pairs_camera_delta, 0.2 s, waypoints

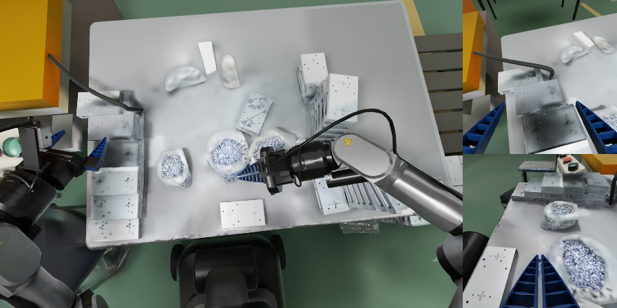R 30 62 635, -85 25 47, -19 -97 17, 4. L -367 -38 561, 11 -68 72, 99 16 0, 101. Camera 754, 1 -18 -98

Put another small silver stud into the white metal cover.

R: position x=+18 y=+27 z=-12 rotation rx=-0.6 ry=-1.0 rz=+3.2 grip=-4
